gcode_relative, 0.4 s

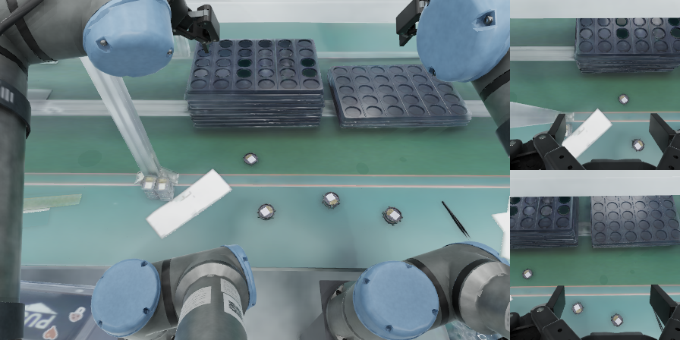R 371 -285 471, 49 -1 -87, 0 -100 1, 88. L 377 143 452, 46 -1 -89, 0 -100 1, 87. Camera -112 2 795, 56 1 -83, 1 -100 -1

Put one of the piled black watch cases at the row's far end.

T1 G91 G1 X29.2 Y34.5 Z-94.4 A-2.0 B6.4 C7.4 S87.6
